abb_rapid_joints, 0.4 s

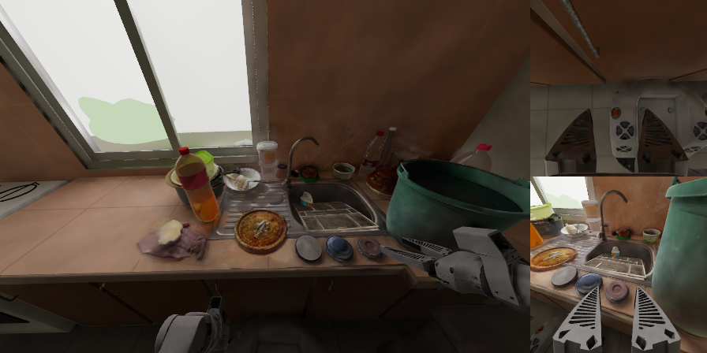R joints -119 -21 64 -154 48 -44 29, 328 -362 108, 75 24 -61, 31 -95 1, 80. L joints 88 0 0 -123 0 75 1, 198 228 -303, 17 1 -98, 0 -100 0, 119. Base. Camera 50 28 556, 84 4 -55, 2 -100 -3
T_ROB_R: MoveAbsJ [-119.5,-20.7,64.3,-154.4,47.9,-44.0,28.8], vmax, fine, tool0;
T_ROB_R: g_MoveTo 79.8;
T_ROB_L: MoveAbsJ [88.0,-0.2,0.2,-123.0,-0.2,74.9,0.8], vmax, fine, tool0;
T_ROB_L: g_MoveTo 118.6;
Set_base [0.0,0.0,0.0];

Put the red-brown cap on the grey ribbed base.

T_ROB_R: MoveAbsJ [-119.7,-20.5,64.4,-154.6,48.0,-44.2,28.9], vmax, fine, tool0;
T_ROB_R: g_MoveTo 80.8;
Set_base [0.0,-0.1,0.0];
